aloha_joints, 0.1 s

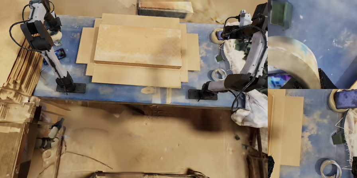R joints -14 77 99 -85 -7 -13, 272 -502 286, 47 2 -88, 2 -100 -1, 94. L joints 17 117 100 -68 -1 -8, 394 587 79, 8 5 -100, 42 -91 -1, 21. Camera -285 22 996, 29 0 -96, 5 -100 1
[0.299, 2.040, 1.754, -1.187, -0.015, -0.139, 0.22, -0.240, 1.339, 1.720, -1.478, -0.123, -0.228, 1.00]

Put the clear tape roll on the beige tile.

[0.289, 2.042, 1.767, -1.225, -0.016, -0.158, 0.00, -0.240, 1.339, 1.720, -1.478, -0.123, -0.228, 1.00]
